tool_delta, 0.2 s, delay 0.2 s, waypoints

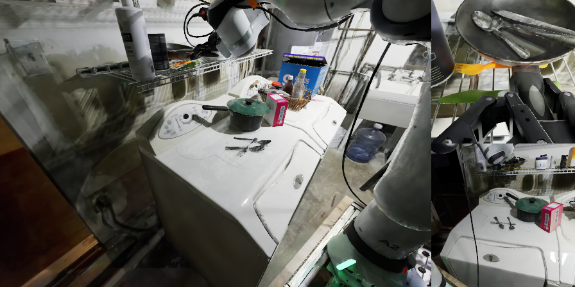R -84 123 864, -71 46 53, 60 1 80, 35. Camera 483, 1 58 81, 100 -2 0

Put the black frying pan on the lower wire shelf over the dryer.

R494503506502499498465
